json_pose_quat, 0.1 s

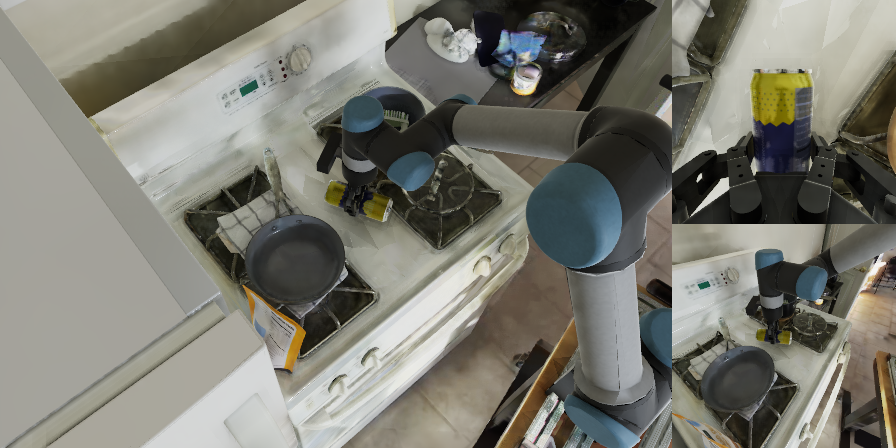R 623 155 49, -1 0 -100, 49 -87 -1, 54. Camera 110 647 1140, 39 -33 -86, -64 -77 0
{"arm": {"position": [0.623, 0.155, 0.049], "rotation": [0.001, -0.967, -0.255, 0.007], "gripper": 0.054}}

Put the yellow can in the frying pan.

{"arm": {"position": [0.622, 0.174, 0.100], "rotation": [0.000, -0.967, -0.256, 0.002], "gripper": 0.014}}
